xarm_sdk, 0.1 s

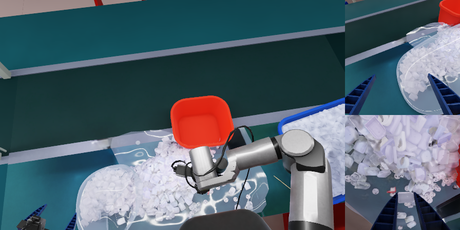R 296 -111 65, 8 -10 -99, 91 -40 11, 30. L 246 407 203, 76 -33 -56, -41 -91 -3, 102. Camera 120 49 1102, 42 -7 -91, -17 -99 0
right.set_servo_cartesian([296.0, -111.3, 64.6, 173.5, 3.6, 66.1])
right.set_gripper_position(251)
left.set_servo_cartesian([245.9, 407.1, 203.3, -177.4, -55.9, -26.5])
left.set_gripper_position(850)

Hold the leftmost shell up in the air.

right.set_servo_cartesian([314.3, -74.8, 88.5, 179.5, 1.6, 54.4])
right.set_gripper_position(199)
